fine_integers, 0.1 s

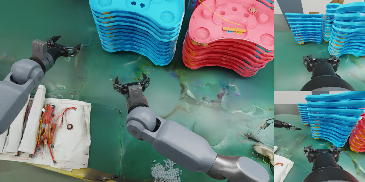R 583 155 136, 74 35 -58, 43 -90 0, 99. L 673 440 139, 82 -10 -57, -12 -99 0, 99. Camera 183 19 1139, 32 8 -94, 25 -97 0
58284,15518,13616,-25573,-5782,-13266,9872,67291,43978,13890,27258,-1699,14326,9929

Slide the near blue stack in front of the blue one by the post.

done
